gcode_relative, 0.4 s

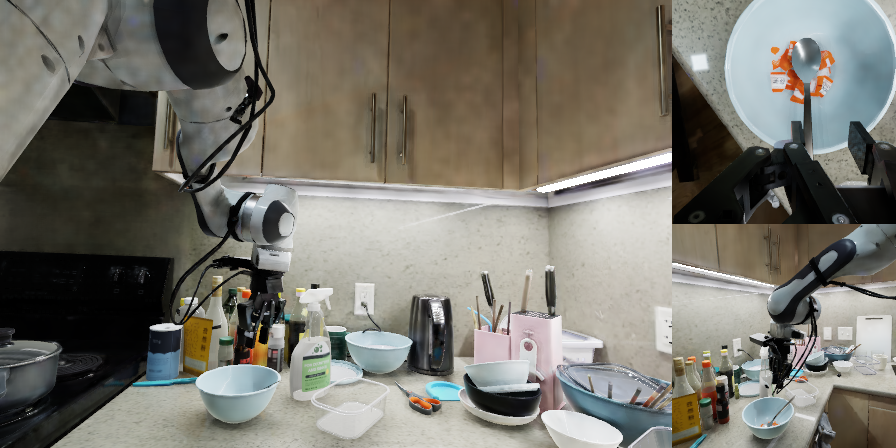R 640 156 172, 1 14 -99, 99 -12 -1, 38. Camera -26 -294 378, 92 38 8, 37 -93 4

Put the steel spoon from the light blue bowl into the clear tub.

G91 G1 X1.9 Y3.2 Z-50.2 A0.1 B-0.3 C-0.9 S37.2
